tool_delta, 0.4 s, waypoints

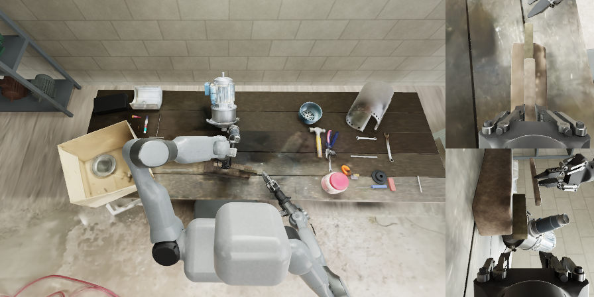R 221 1188 276, -56 -2 83, 2 -100 -1, 46. L 27 1146 313, 23 97 -4, -15 0 -99, 18. Camera 1278, -1 94 34, 100 1 0

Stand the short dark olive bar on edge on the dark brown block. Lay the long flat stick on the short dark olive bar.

R469529473500500499500 L553500514500500500484
